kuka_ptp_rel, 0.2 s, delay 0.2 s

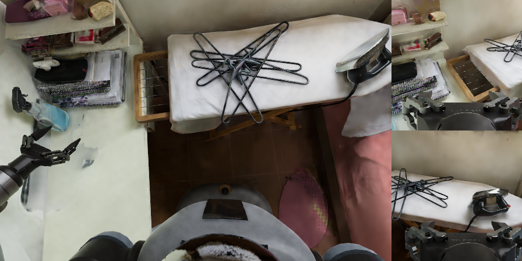R joints -128 51 109 121 51 -34 -50, 301 -467 238, 77 28 -58, 35 -94 1, 103. L joints 131 -52 -110 -122 -51 34 51, 292 463 220, 75 -28 -60, -35 -94 1, 103. Camera 143 0 869, 23 11 -97, 3 -99 -11

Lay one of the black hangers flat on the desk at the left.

L: PTP_REL {A1 0.16, A2 2.73, A3 0.26, A4 0.45, A5 1.98, A6 -0.89, A7 -0.14}
